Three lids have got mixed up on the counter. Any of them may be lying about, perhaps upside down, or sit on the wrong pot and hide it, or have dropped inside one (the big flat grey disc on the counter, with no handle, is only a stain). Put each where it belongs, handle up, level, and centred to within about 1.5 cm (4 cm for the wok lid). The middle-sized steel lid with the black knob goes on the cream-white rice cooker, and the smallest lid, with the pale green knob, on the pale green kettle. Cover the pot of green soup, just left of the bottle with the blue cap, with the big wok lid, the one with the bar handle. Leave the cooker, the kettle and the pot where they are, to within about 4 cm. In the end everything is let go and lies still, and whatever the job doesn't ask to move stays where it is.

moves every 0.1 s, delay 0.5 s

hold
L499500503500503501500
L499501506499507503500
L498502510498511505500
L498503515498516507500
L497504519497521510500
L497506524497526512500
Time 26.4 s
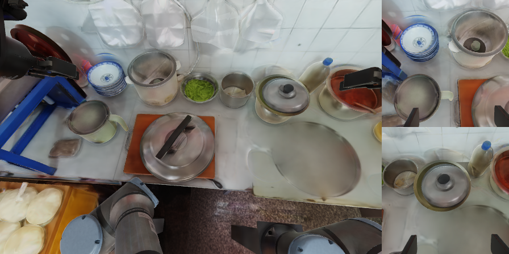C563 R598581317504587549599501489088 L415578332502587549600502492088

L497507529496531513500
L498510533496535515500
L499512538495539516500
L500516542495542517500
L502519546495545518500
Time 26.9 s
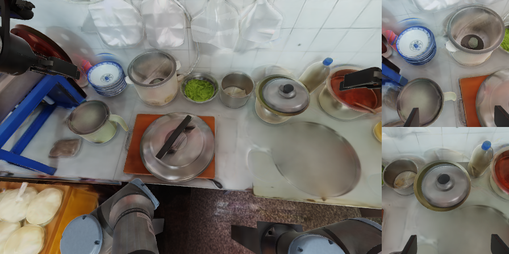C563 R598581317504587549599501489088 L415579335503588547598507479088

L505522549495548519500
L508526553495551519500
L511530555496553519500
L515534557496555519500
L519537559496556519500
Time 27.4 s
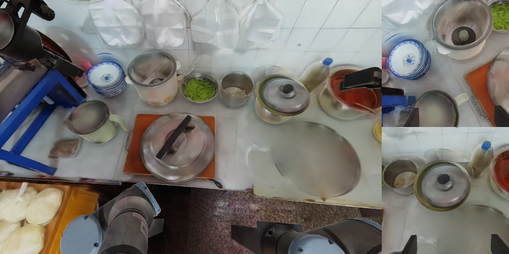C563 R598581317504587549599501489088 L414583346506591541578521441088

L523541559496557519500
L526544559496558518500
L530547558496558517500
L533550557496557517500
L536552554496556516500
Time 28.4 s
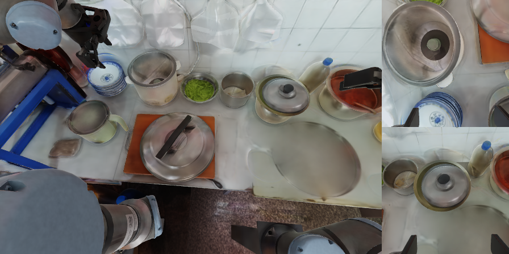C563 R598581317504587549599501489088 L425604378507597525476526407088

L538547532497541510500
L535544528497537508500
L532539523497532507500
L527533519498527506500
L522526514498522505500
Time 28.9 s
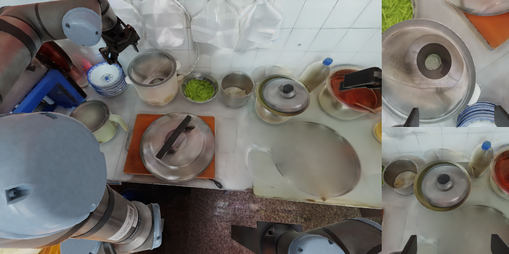C563 R598581317504587549599501489088 L437620391505598517427515433088

L516519510499516503500
L510512507499510502500
L506507504500506501500
L503504503
L502502502
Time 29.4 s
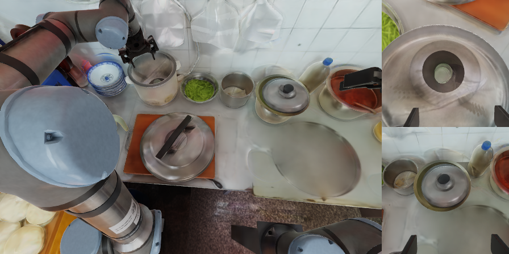C563 R598581317504587549599501489088 L448634400502599513406506466088

hold
hold
hold
hold
hold
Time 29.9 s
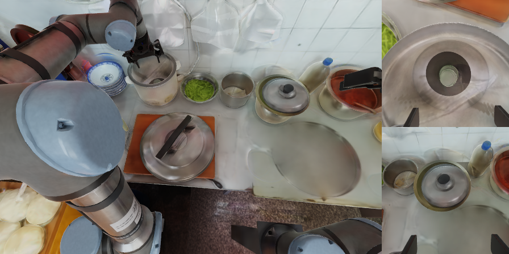C563 R598581317504587549599501489088 L450636401501599512403504474088

hold
L500505500500500500477
L500511500500500500477
L501517500500500500477
L502522500
L502524500499500500486
L502524500
L502525500
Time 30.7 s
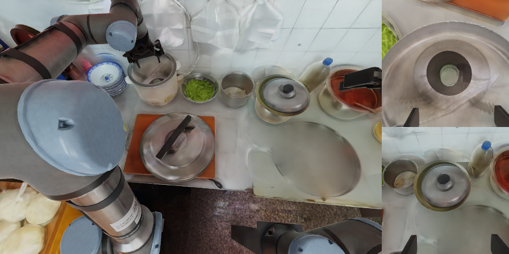C563 R598581317504587549599501489088 L451637401501599512403504475088

L502525500
L502525500
L502524500
L502523500
L502522500
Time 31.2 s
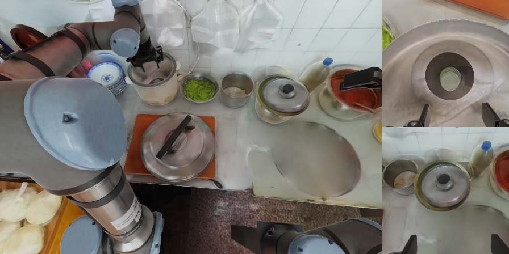C563 R598581317504587549599501489088 L451643401501599512403504475064

L502520500
L501518500
L501516500
L501515500
L501513500
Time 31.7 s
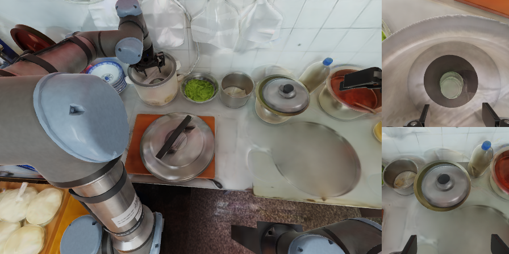C563 R598581317504587549599501489088 L452650402501599512403504475064

L501512500
L501511500
L501510500
L501509500
L501508500
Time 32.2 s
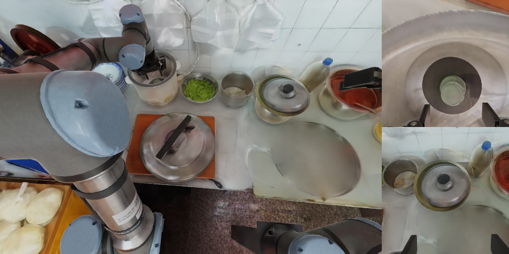C563 R598581317504587549599501489088 L452655402501599512403504475064

L501507500
L500507500
L500506500
L500506500
L500505500
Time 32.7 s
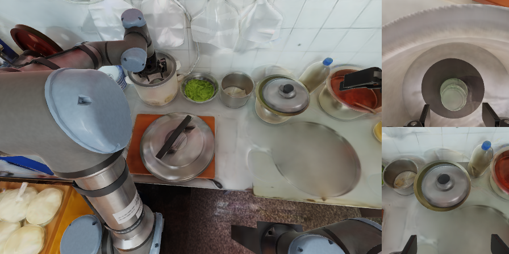C563 R598581317504587549599501489088 L453659402501599512403504475064

L500505499
L501505499
L501505499
L501505500
L500504500
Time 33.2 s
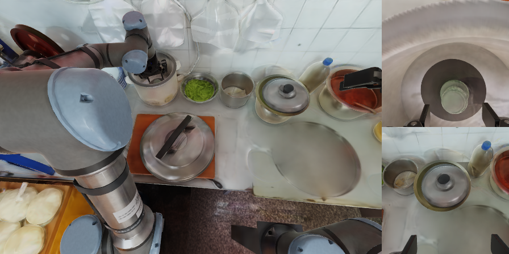C563 R598581317504587549599501489088 L453660402501599512403504475064

L500504500
L500504500
L500504499
L500504499
L500503499
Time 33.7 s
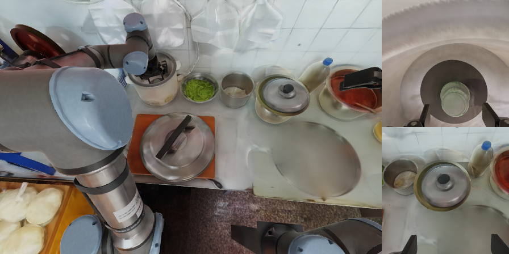C563 R598581317504587549599501489088 L453662402501599512403504475064

L500502499
hold
hold
hold
L500506501
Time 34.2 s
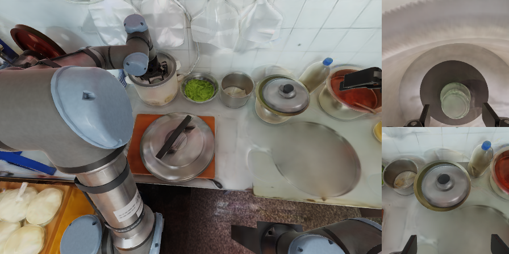C563 R598581317504587549599501489088 L453663402501599512403504475064

L500512502
L500512502
L500515502
L500515502
L500514501
L500512501
L500509501500500500460
L500506501500500500460
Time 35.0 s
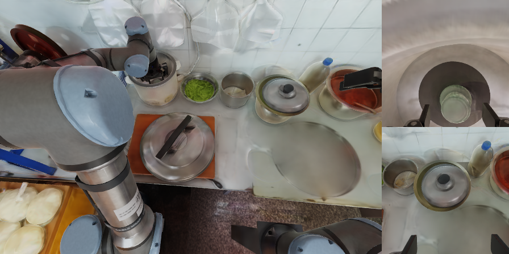C563 R598581317504587549599501489088 L453665402501599512403504475064

L500503500500500500460
hold
L500500500500500500460
L500500500500500500463
L500500500500500500465
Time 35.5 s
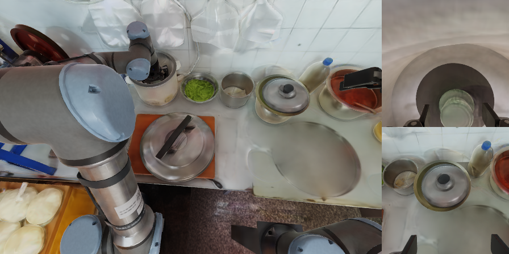C563 R598581317504587549599501489088 L453669403501599512403504475064

L500500500500500500465
L500500500500500500465
hold
hold
hold
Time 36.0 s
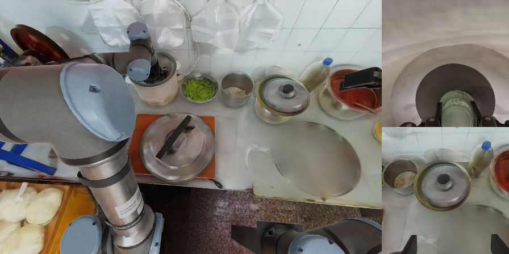C563 R598581317504587549599501489088 L453670403501599512403504475035

hold
L500493500
L499485500
L499468499
L498451500
L497434500
L496423500
L497415500
L497411500
L498430500
L499436500
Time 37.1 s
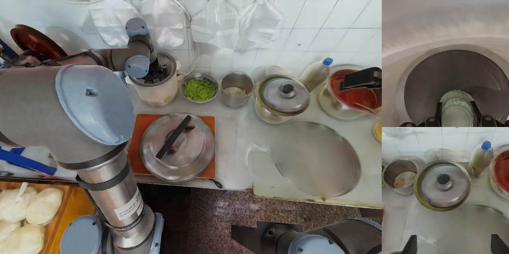C563 R598581317504587549599501489088 L453664402501599511403504475035

L499440500
L499454500
L499467500
L499480500
L500488500
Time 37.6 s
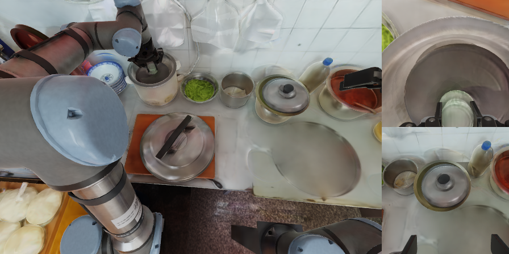C563 R598581317504587549599501489088 L452640402501599511403504475035

L500492501
L500494501
L500496501
L500497500
hold
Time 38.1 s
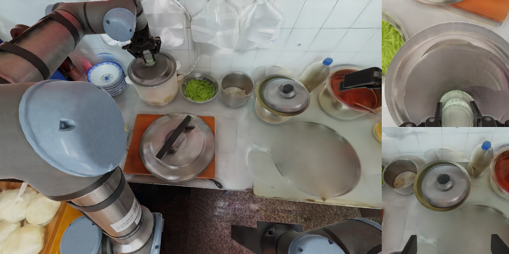C563 R598581317504587549599501489088 L452630402501599511403504475035

hold
hold
hold
hold
hold
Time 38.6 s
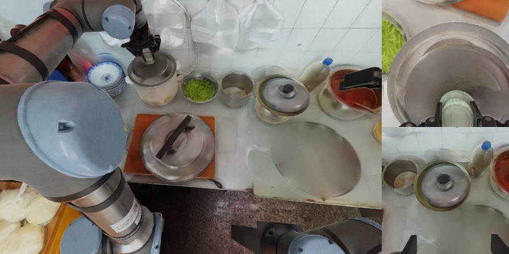C563 R598581317504587549599501489088 L452628402501599512403504475035

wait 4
L489501496500499500490
L461500484500496500490
L423500465500491500490
L386501439500486500490
L401501445500488500490
L385505422500485500490
L417505439501489500490
L406511418501486500490
L404517401501484500490
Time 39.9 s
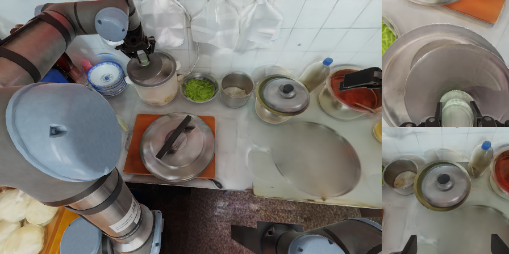C563 R598581317504587549599501489088 L444629399501599511404504472035

L424515416500486500490
L429519408500486500490
L442521413500487500490
L455519426500489500490
L470514447500492500490
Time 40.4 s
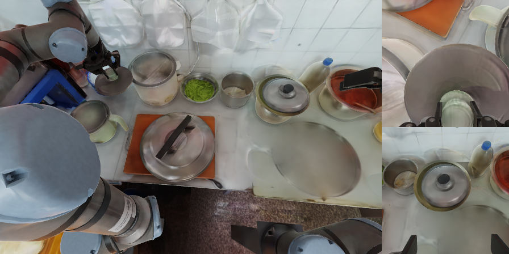C563 R598581317504587549599501489088 L412630379499599512409504458035

L483509467500495500490
L492505483
L496502492
L498501497
hold
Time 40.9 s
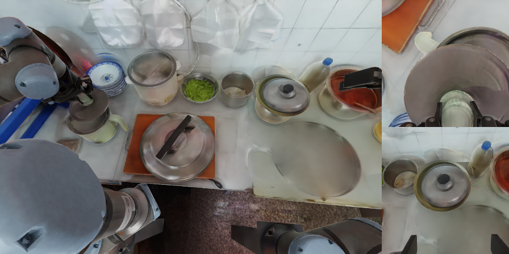C563 R598581317504587549599501489088 L390636353497599512416504446035

hold
hold
hold
L501500500
L501501500
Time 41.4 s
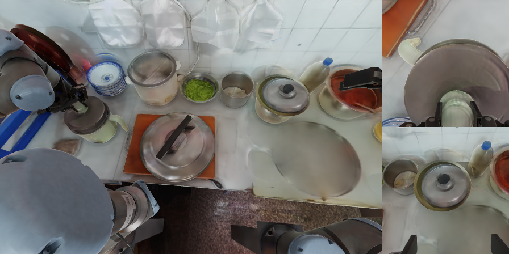C563 R598581317504587549599501489088 L387638347497599511418504443035

L501502500
L500503500
L500504500
L500505500
L500505500
L500505500
L500505500
L500505500
L500505500
L501505500
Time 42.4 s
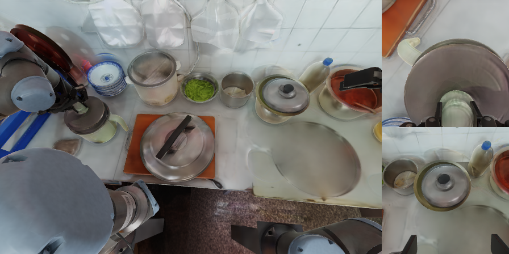C563 R598581317504587549599501489088 L387638347497599512418504443035

L501505500
L501505500
L500506500
L500506500
L500506500
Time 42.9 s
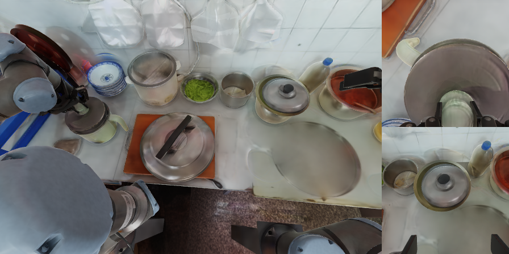C563 R598581317504587549599501489088 L387639347497599512418504443035

L500505500
L500505500
L500505500
L500504500
L500504500
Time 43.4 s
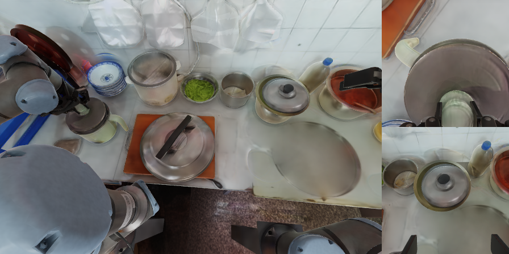C563 R598581317504587549599501489088 L387641347497599512418504443035

L500504500
L501505499
L501505499
L500505499
L500505500
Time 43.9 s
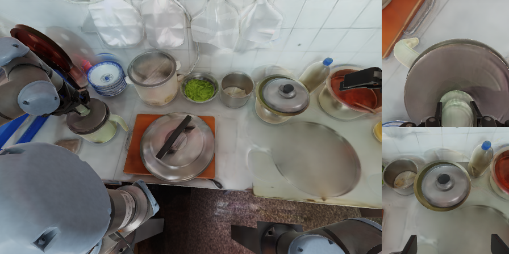C563 R598581317504587549599501489088 L387642347497599512418504443035

L500505500
L500505500
L500505500
L500505500
L500505500
